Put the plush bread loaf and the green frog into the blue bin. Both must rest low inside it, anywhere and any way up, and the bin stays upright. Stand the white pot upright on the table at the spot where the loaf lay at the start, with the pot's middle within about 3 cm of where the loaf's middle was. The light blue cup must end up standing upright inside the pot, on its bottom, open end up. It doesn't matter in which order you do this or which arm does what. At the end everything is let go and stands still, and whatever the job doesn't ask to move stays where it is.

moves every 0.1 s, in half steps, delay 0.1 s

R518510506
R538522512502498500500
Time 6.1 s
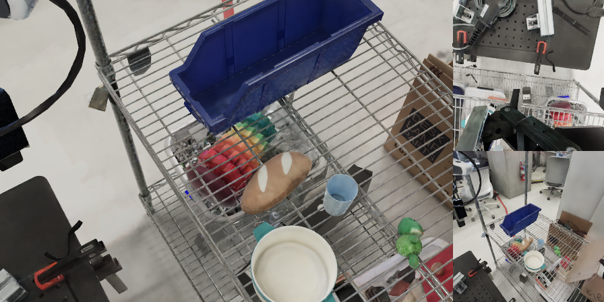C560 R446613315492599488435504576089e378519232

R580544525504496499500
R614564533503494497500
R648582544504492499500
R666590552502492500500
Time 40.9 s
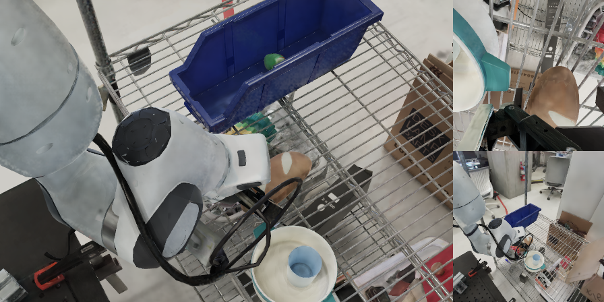C560 R515703341540589522430514570083e439558297

R500504500
hold
hold
hold
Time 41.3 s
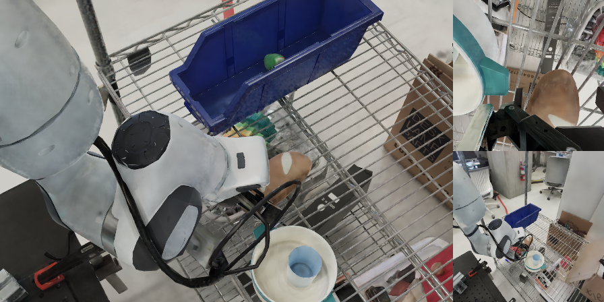C560 R515704341540589522430514570083e440559297

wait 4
R500500500500500500460
R500500500500500500460
R500500500500500500460
R500500500500500500460
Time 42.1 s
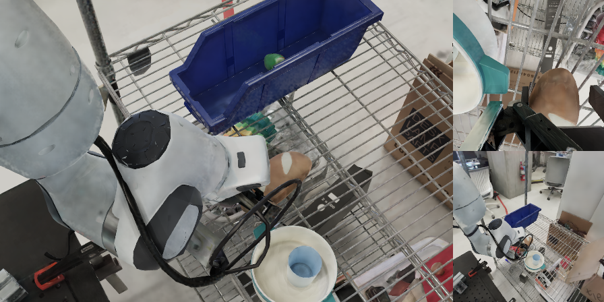C560 R515704342540589522430514570066e440559297

R500500500500500500460
R500500500500500500460
R500500500500500500460
R500500500500500500460
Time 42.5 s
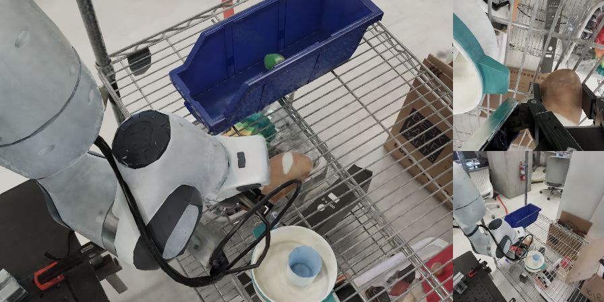C560 R515704342540589522430514570047e440559297

R500478498497500507460
R498454499494500512490
R497406497487500524490
R493356497481498535490
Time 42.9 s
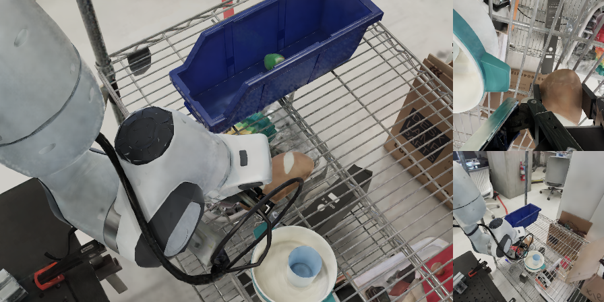C560 R515703342538590520430514570047e440557295

R493306497480498539490
R494272493480496539490
R481268506480496536490
R465282525480500536490
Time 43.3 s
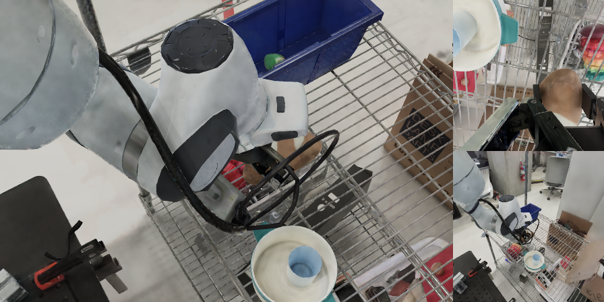C560 R517680344521597512431507572047e440542279

R444332568483504533490
R434378606484508530490
R430438640489514523490
R431482662491518516490
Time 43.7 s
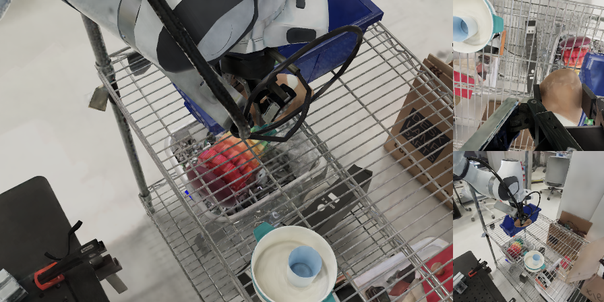C560 R509653354506600504433502574047e433534274

R440516664493522512490
R450532657494524510490
R471532622496520507490
R488526589497516505490
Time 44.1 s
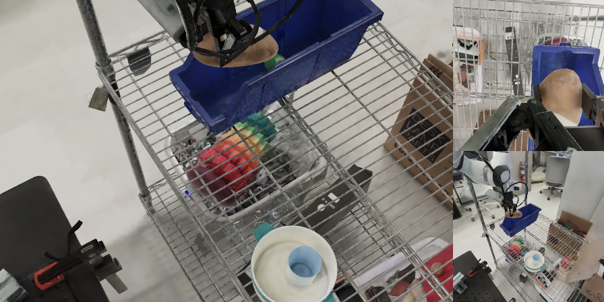C560 R497653378501600501440500580047e433541285

R505512548497512503490
R513500520496508501490
R515492503
R513488495
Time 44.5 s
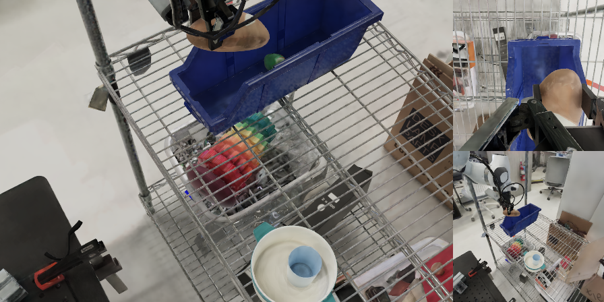C560 R495657387500600502445499583047e435548291

R510488491
R508490492
R506492492
R505496495
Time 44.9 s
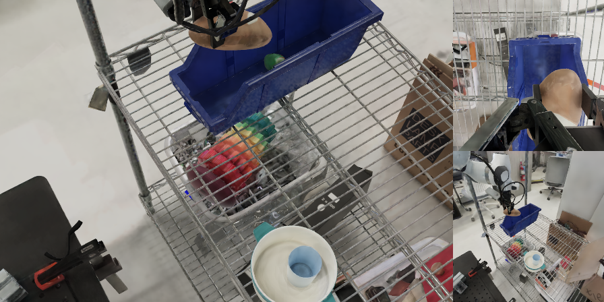C560 R496656387500600501446499584047e435548291

R505500495
R503502497
R503502497
hold
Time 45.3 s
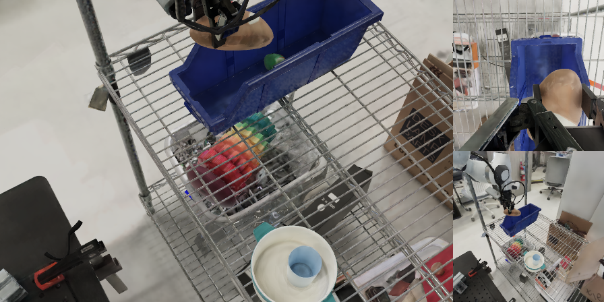C560 R497656387500600500446500584047e435548291

hold
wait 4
R499520506
R502540510
R503578512
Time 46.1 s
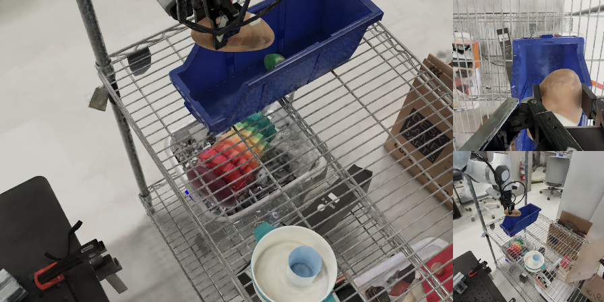C560 R497657386500600499446501584047e436549292

R504608516
R504628516
R506634515
R505614513
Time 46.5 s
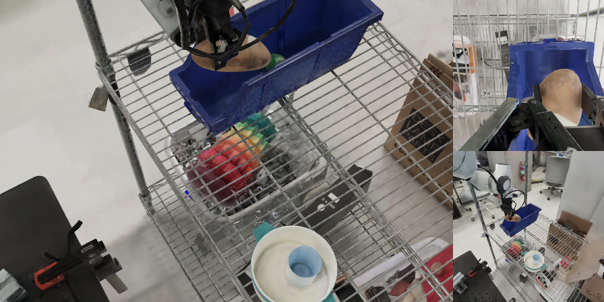C560 R497671386499600498446501584047e438555295

R507590511
R506564507
R505546505
R505524505
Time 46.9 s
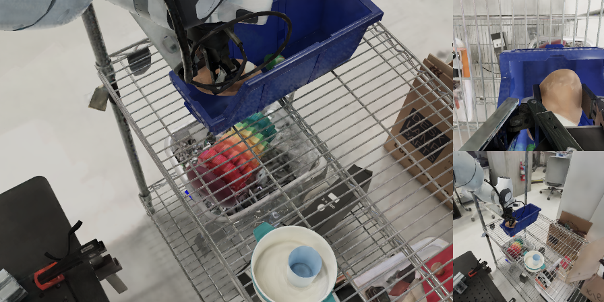C560 R496685386498600498445500584047e441562298

R505512505
R508502506
R508500506
R507500504
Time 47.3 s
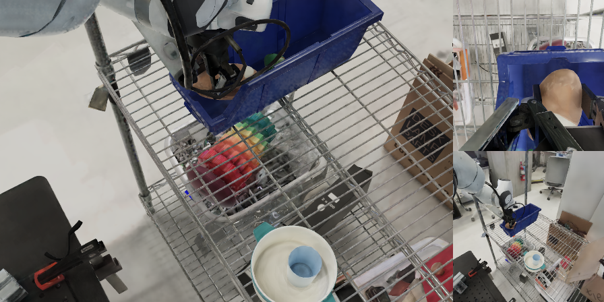C560 R496688386498600499446500584047e441563298

R505502505
R505502503
hold
hold
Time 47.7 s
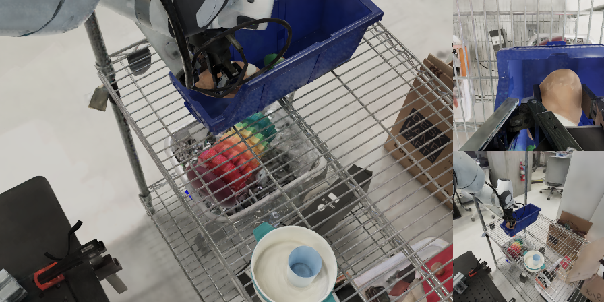C560 R497688387500600500445500584047e441564299

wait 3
R497500497
R497500497
R497500497
hold
hold
R498496499
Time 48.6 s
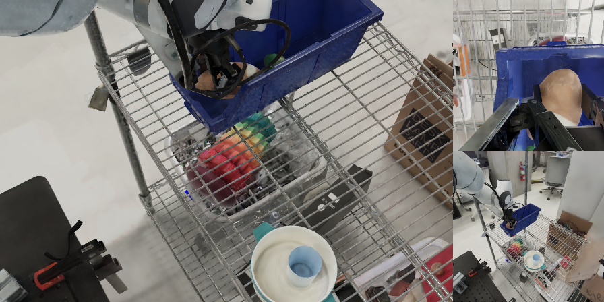C560 R497688387501600500445501584047e441564299

R498496499
R498496500500500502516
R498496499500500502516
R498496499500500502516
R498496499500500502510
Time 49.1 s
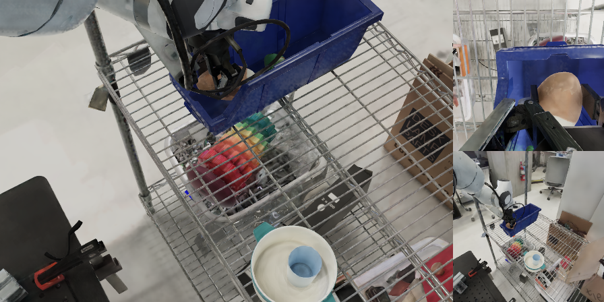C560 R497688387501600500445501584057e441564299

R498496499
R498496499
R498496499
R498496500
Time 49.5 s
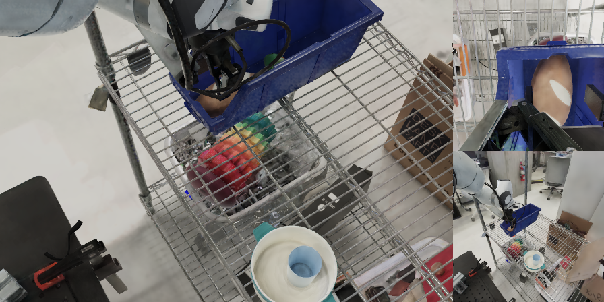C560 R497688387501600500445501584063e441564299

R496498499
R496498499
R496500499
hold
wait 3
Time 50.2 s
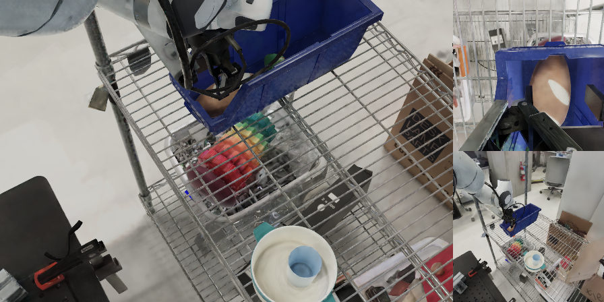C560 R497688387500600500446500584063e441563299

R500478498
R500456498
R500426498500496500500
R500404498500492500500
R505404468500476500500
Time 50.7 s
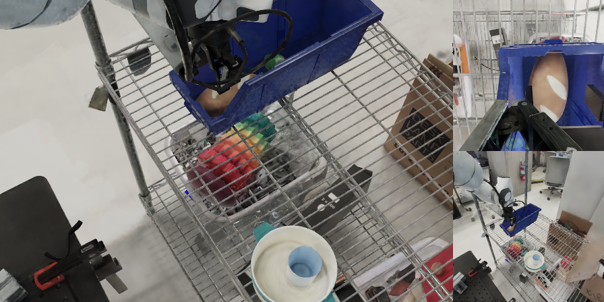C560 R497682387500600500445500583063e440560297

R510416438500460500500
R518442385500452500500
R527462344498450499500
R531480316500452498500
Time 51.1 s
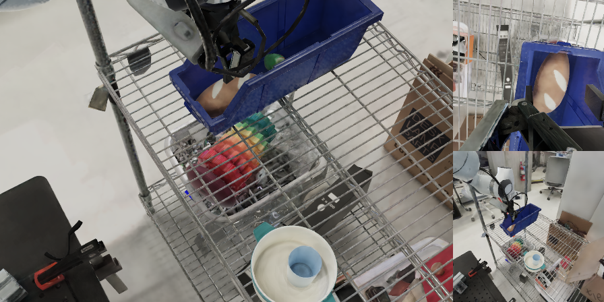C560 R499670379499600500431499572063e439551290

R533490307501452496500
R531502306503450495500
R528510311503446493500
R527522315503444493493
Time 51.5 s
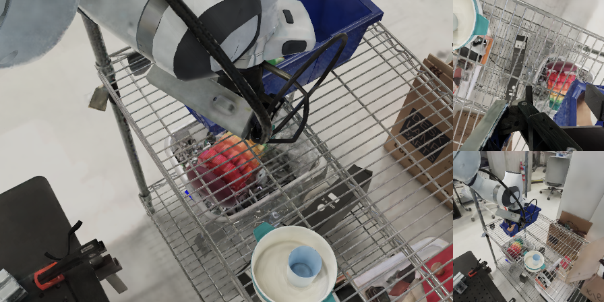C560 R505669351497600499416498554063e440540276

R528532321503442493493
R529540341503446493488
R531544359504448493493
R526538400504460493492
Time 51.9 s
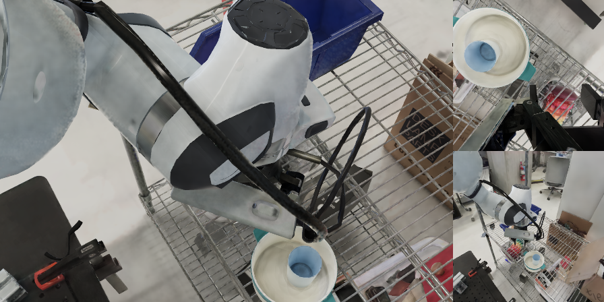C560 R509675323496600499405497530052e440535265

R521528433504468493500
R518514471502480491500
R516502498502488491500
R515496511502492491500
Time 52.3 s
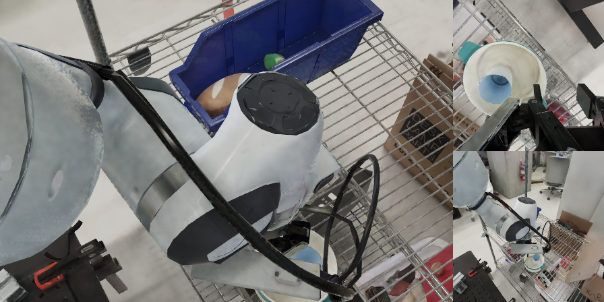C560 R510680310496600499401496516046e442534260

R516494515502494491500
R517494512502496491500
R519494510503496493500
R516496507501498494500
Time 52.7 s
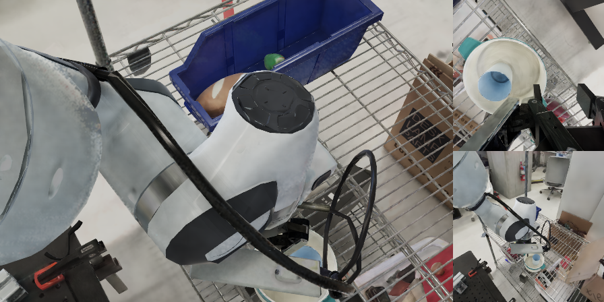C560 R510680310498600499401498514046e442534260

R511496504
R507498503
R504500501
hold
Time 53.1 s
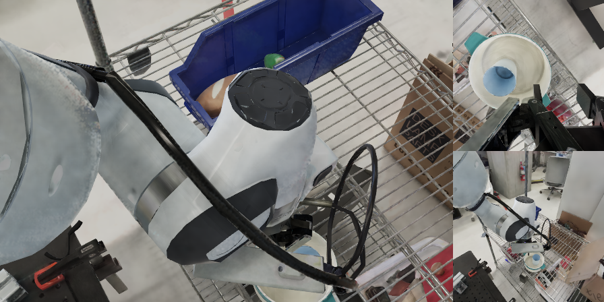C560 R512679311500600500401500512046e442534260

hold
hold
R505518503
R508536506
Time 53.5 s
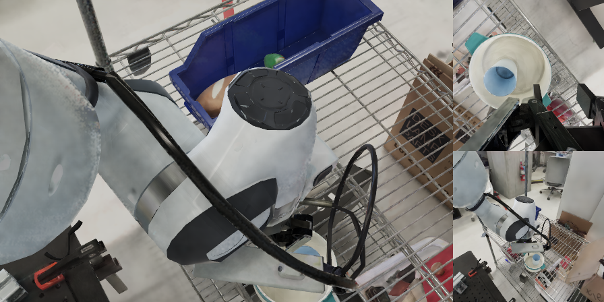C560 R512679311500600500401500512046e442534260

R510562508
R513586511
R511598510
R511600510
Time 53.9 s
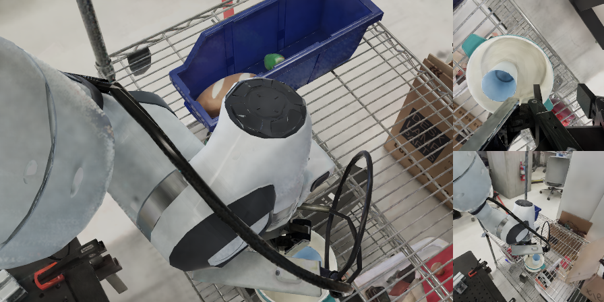C560 R512685311501600499401501513046e445537262

R506586507
R500572502
R501548504
R503530503
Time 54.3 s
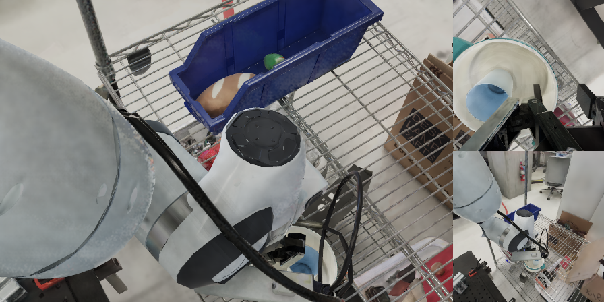C560 R511695311500600499401500513046e450543265

R506518507
R508512506
R507512504
R507514504
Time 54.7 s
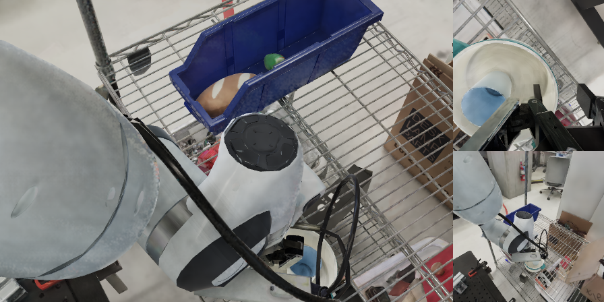C560 R511697311500600500401500513046e451544265

R505514503
R503512503
R502508501
R502504501
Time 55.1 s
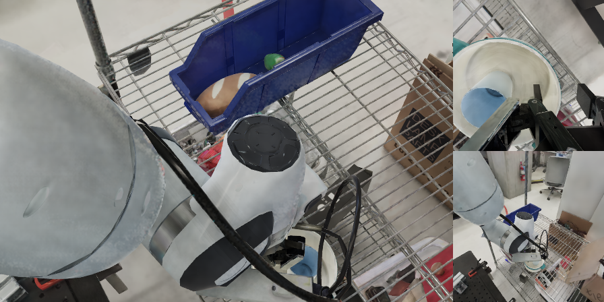C560 R512698311500600499401500513046e452545266

hold
hold
hold
hold
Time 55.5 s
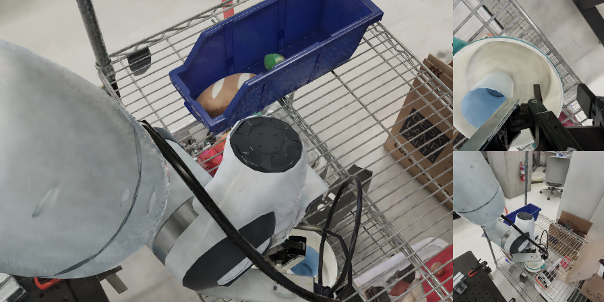C560 R512699311500600500401500513046e452545266

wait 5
R498498499500502500460
R498496499500502500460
R498498499500500500460
R498498499500500500466
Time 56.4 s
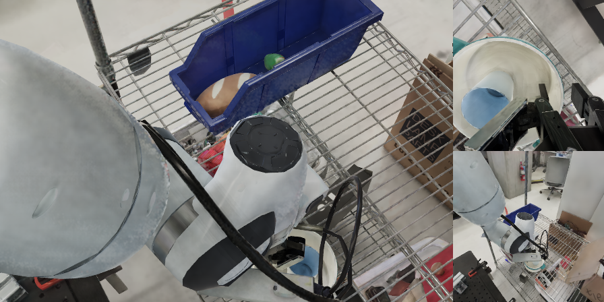C560 R512699312500600500401500513029e452545266

R498498499500500500476
R498496499500500500485
R498496499500500500495
R494498499500500502495
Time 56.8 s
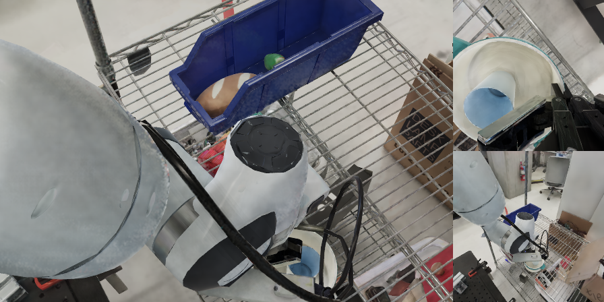C560 R513698311500600500401500514005e452545266

R494500499
R494500499
R494500499
R494500499
R494500499
R494500499
R494502499
R496502501
R496502501
R496502501
R496502501
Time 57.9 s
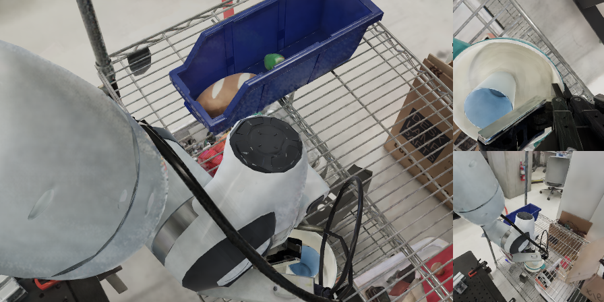C560 R512698311500600500401500514005e452545265

R496502501
R496502501
R496502501
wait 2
R497486503
R496472507
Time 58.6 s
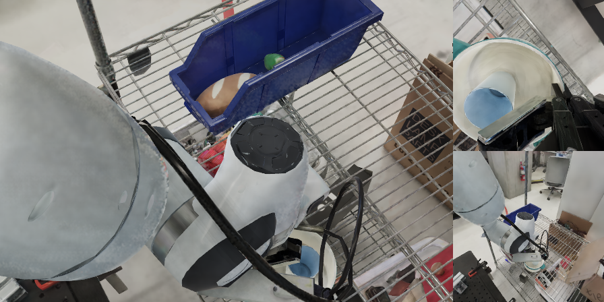C560 R512698311500600500401500514005e452545265

R496458534
R501446555
R507446585
R514448606500502492496
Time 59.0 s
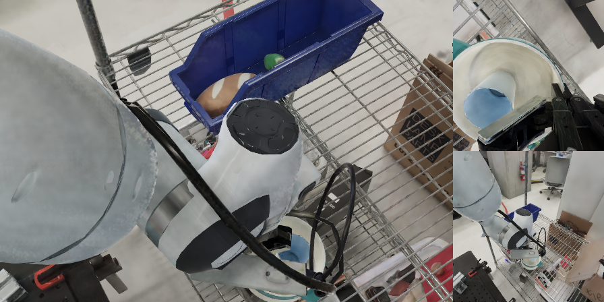C560 R508695316496600500401496512005e450544266

R516462623500504492496
R518476629500506492496
R520494629501508494496
R526512628501508494496
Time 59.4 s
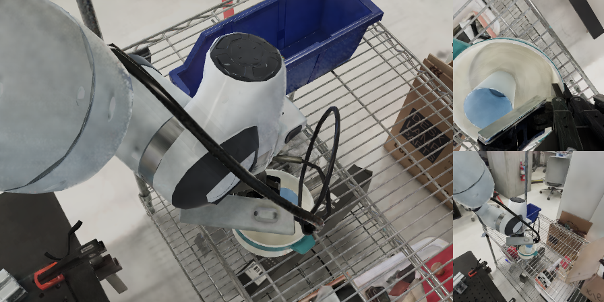C560 R505690331497600500401497510005e447543271

R531534606501508494496
R536550586501508494496
R541552554501508494496
R546548530500508492496
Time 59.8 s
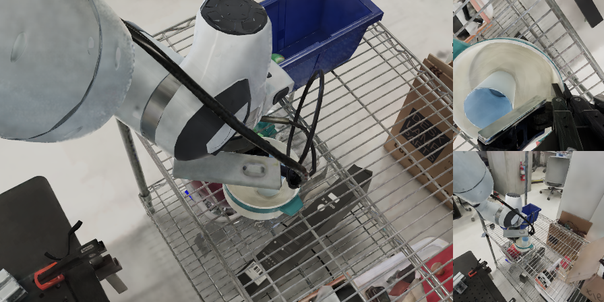C560 R502693347496600500401496510005e448549278

R549532515500508492496
R550516511500506490496
R548508511500506490496
R543508508500506490496
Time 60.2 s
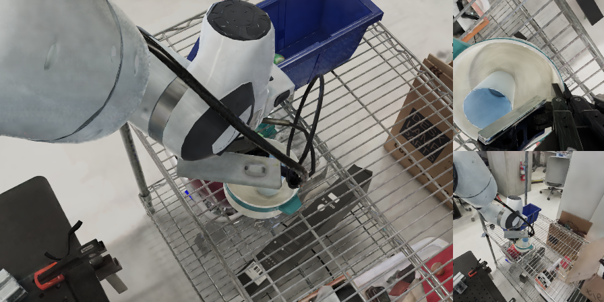C560 R502696349495600500401495511005e450553280

R543508507500506490496
R541508507500506490496
R537508508500504490496
R527506508500502492496
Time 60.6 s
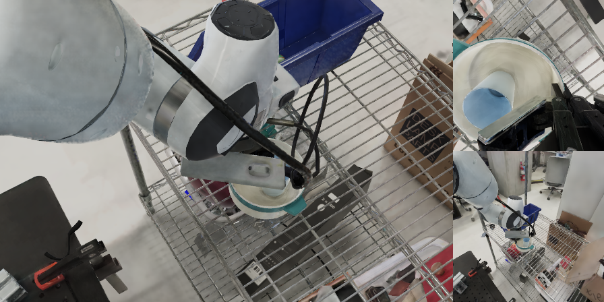C560 R505697349497600500401497513005e450554281

R516504507
R507502503
hold
hold
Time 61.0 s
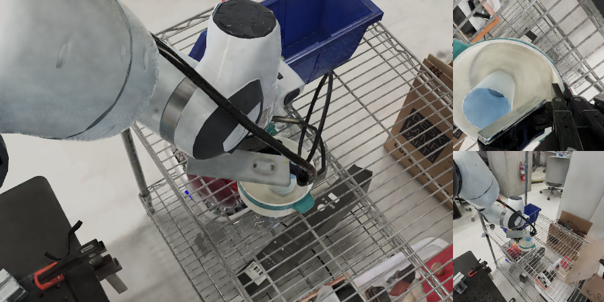C560 R508698350500600500401500514005e451555282

R497498497
R497498497
R497498497
R497498497
R497498497
R497498497
R497498497
R497498497
R497498497500500502532
R497498497500500502532
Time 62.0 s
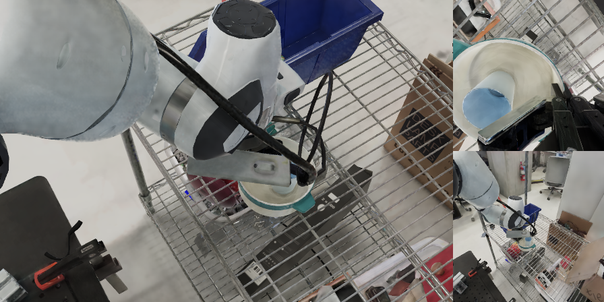C560 R508698351500600500401500514005e451555282

R497496497500500502531
R498494500500500500521
R497474503500500500512
R497454503
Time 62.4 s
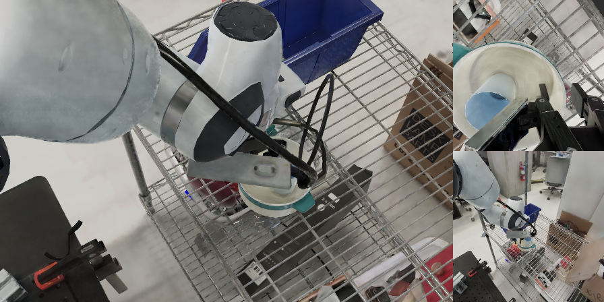C560 R508698350500600500401500514035e451555282

R494410501500500500512
R488374494499500502512
R480352486499500504539
R472342478497500505530
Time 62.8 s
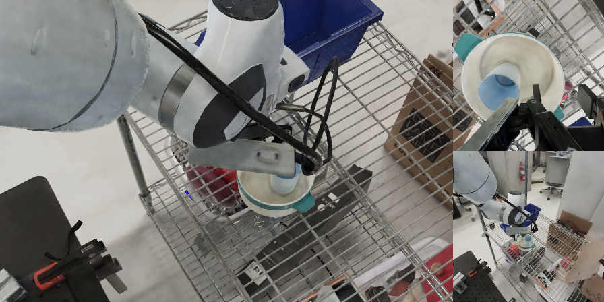C560 R509691351502600501401502514048e449551281

R469370474497498505540
R468400477497498505531
R471444482499498506523
R474474487499498506514
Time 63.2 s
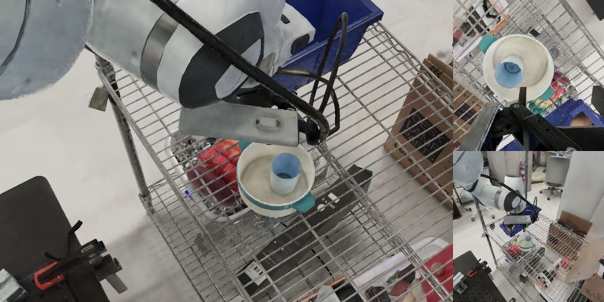C560 R509671350503600500401503514075e441540274

R479492490499498506505
R484496493499498506500
R487494497499498506500
R490492500
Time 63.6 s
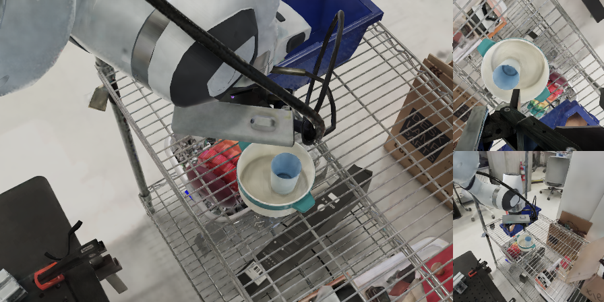C560 R507669348502600500401502514089e440538273

R492492500
R494492499
R498494500
hold
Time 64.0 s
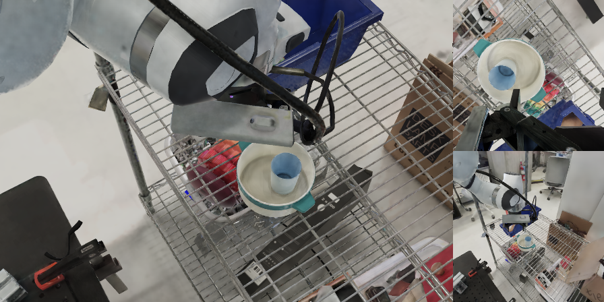C560 R505668348500600500401500513089e439538273

hold
hold
hold
hold
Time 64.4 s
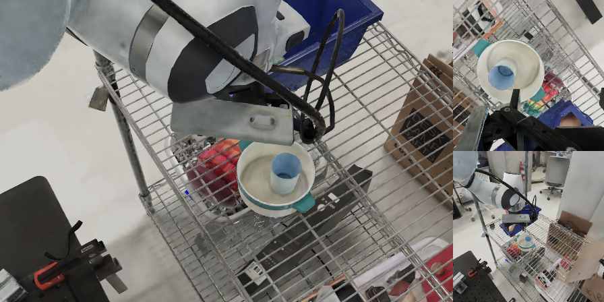C560 R505667348500600500401500513089e439537272

hold
hold
hold
hold
